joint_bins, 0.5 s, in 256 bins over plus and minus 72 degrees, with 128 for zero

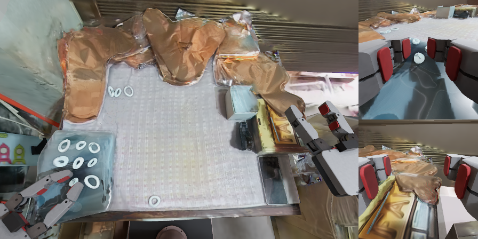R joints -132 45 -96 109 -112 -23 -31, 544 -459 148, 98 11 -19, 11 -99 -3, 106. L joints -41 -70 84 -92 46 -52 -41, 351 304 52, 70 -67 -25, -70 -70 -11, 35. Camera 329 0 623, 36 -6 -93, -4 -100 5

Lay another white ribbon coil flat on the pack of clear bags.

128 128 128 128 128 128 128 254 128 127 131 114 133 142 117 177
